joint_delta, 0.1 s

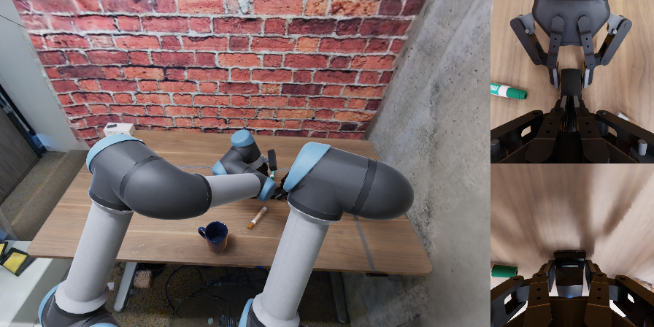R joints -204 -56 101 -116 -54 60, 609 -213 24, -1 64 -77, -100 0 1, 35. L joints -218 -52 89 -144 -109 49, 610 -163 67, 0 -43 -90, -100 -1 1, 7. Camera -77 -48 904, 70 -1 -72, 2 -100 3

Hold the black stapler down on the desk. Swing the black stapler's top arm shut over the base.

R500500500500500500470 L500499500501500500501
